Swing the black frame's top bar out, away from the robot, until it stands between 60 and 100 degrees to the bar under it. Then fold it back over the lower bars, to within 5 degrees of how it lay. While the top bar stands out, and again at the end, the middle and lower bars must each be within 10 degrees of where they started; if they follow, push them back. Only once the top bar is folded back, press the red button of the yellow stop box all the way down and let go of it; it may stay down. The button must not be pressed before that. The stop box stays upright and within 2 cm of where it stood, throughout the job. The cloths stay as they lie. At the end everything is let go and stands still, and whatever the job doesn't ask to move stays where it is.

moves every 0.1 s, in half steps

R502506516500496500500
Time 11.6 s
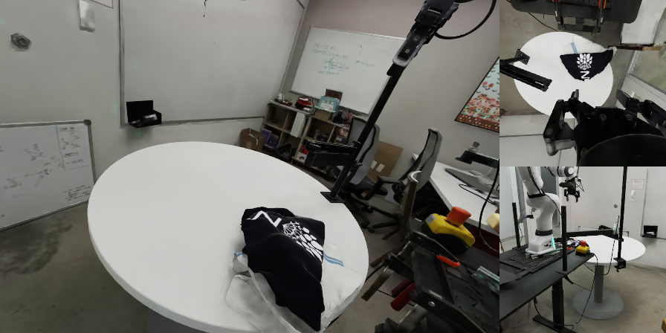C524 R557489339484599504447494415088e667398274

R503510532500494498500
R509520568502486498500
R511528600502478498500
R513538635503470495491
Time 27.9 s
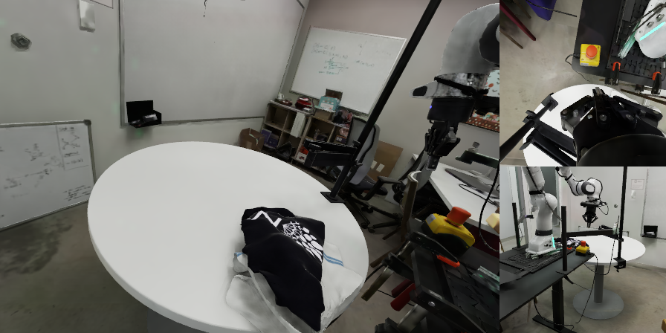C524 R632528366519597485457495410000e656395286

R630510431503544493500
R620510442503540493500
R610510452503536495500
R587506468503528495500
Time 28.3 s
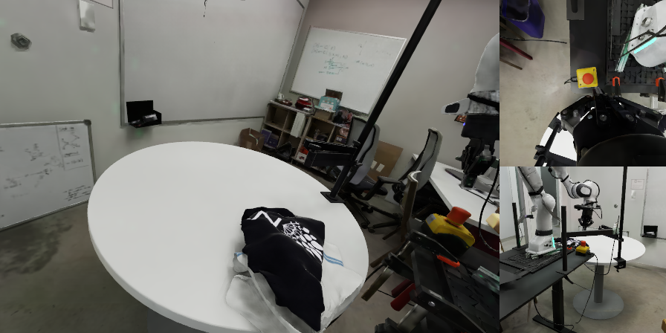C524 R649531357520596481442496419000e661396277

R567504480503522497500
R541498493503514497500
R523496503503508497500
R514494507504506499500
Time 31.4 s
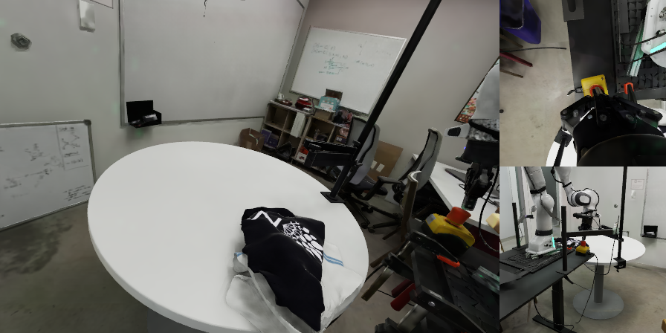C524 R658543356520596481435499424000e656394288

R496534493
R496536493
R496538491
R496542491
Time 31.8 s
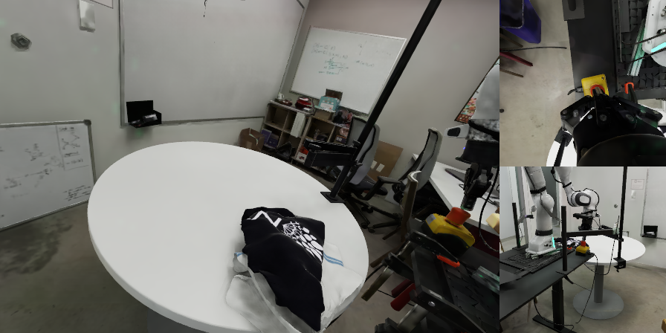C524 R658544356519596482435499424000e656394288

R496542491
R495540489
R495538489
R497516488
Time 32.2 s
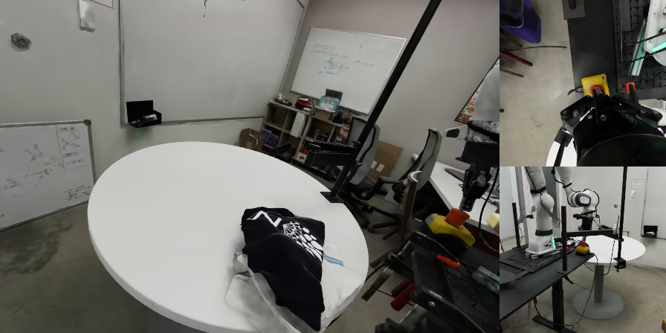C524 R658544356519596482435499424000e656394289

R497498486
R497470486
R497442486
R490408494498500500540
R482382502500500500540e559522374
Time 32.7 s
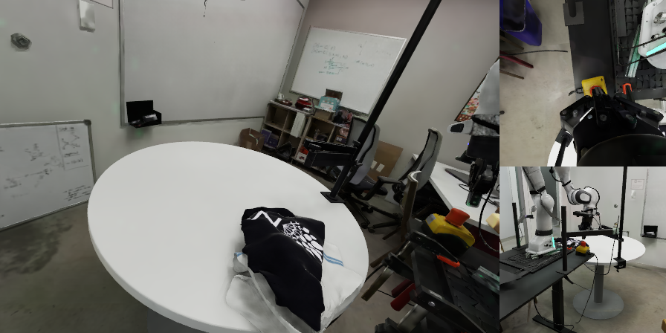C524 R659540355520596480434499425002e657395285

R471378507500500502540e557526384
R461386507501500504540
R459412501499502506540
R463436498499502504540
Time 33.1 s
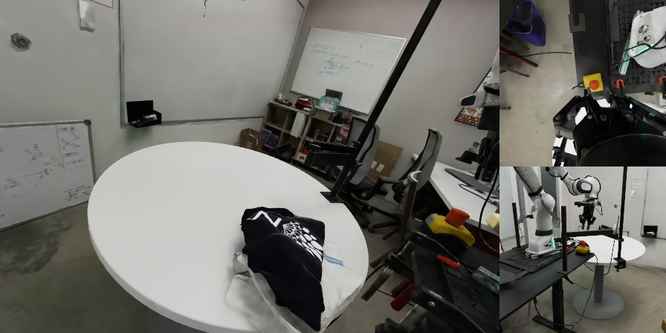C524 R656523359521596482435500424041e664398270

R472462494497502503540
R479480490497502503540
R483492489495502503534
R485494487495502503525
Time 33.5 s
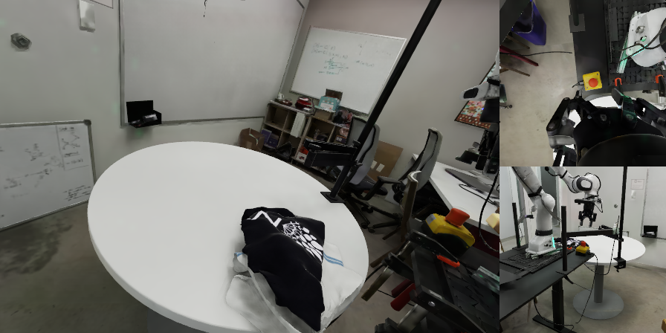C524 R655520359521596483435500424075e665398268

R485494489495502503516
R485494489495502503508
R486494493
R491496496
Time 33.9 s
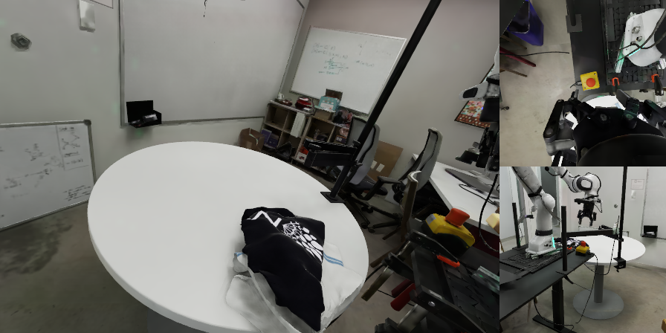C524 R654520358519596481434498425087e665398268

R495498497
hold
hold
hold
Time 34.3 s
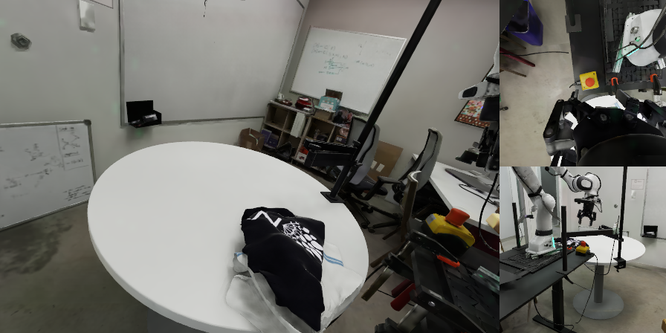C524 R653519358519596480434498425087e665399268

hold
hold
hold
hold
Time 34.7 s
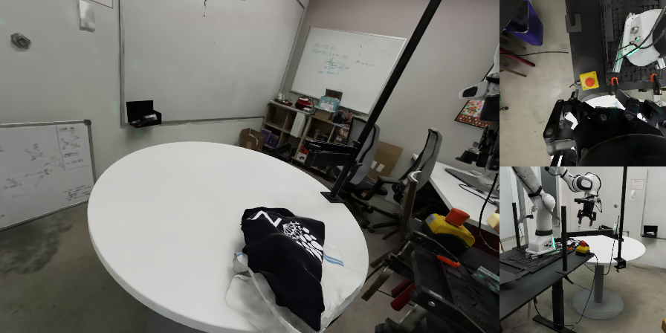C524 R653519358519596480434498425087e665399268

hold
hold
hold
hold
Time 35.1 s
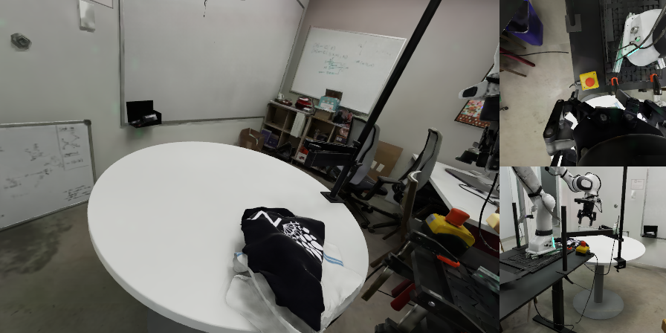C524 R653519358519596480434498425087e665399268

hold
hold
hold
hold
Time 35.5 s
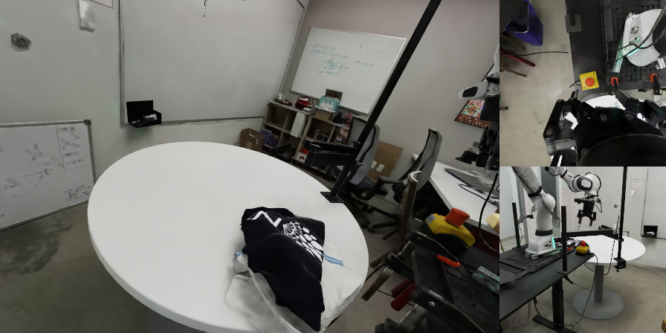C524 R653519358519596480434498425087e665399268

done
